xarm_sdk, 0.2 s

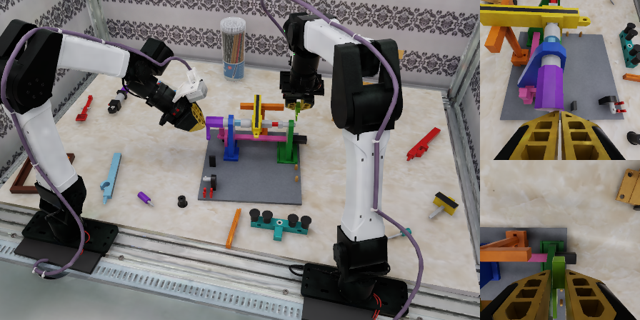R 401 -132 132, 25 5 -97, 17 -99 -1, 11. L 293 90 119, 8 -76 -65, -99 -14 5, 0. Camera -433 -181 755, 69 17 -70, 23 -97 -1
right.set_servo_cartesian([400.8, -131.5, 132.0, -179.5, -15.1, 9.4])
right.set_gripper_position(101)
left.set_servo_cartesian([293.0, 89.9, 118.8, 175.8, -49.3, -78.6])
left.set_gripper_position(0)

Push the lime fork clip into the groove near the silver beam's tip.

right.set_servo_cartesian([401.0, -132.3, 128.9, -179.6, -15.0, 9.2])
right.set_gripper_position(0)
left.set_servo_cartesian([305.4, 78.5, 128.7, 179.9, -50.7, -80.8])
